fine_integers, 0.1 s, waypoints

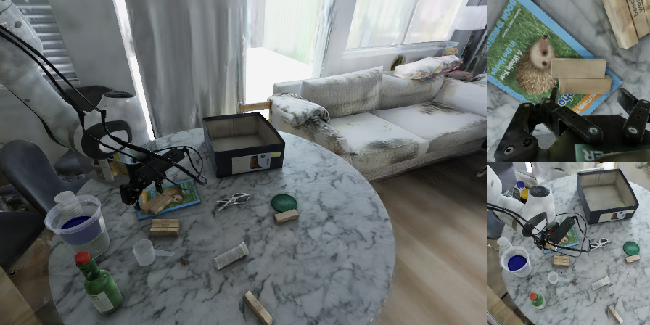R 497 48 30, -1 -1 -100, -99 -10 1, 88. Camera 200 -513 570, 68 46 -57, 56 -83 1
49702,4753,2972,23239,-20939,-69,8800

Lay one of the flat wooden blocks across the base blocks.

50200,4574,3041,23317,-21064,-42,8778
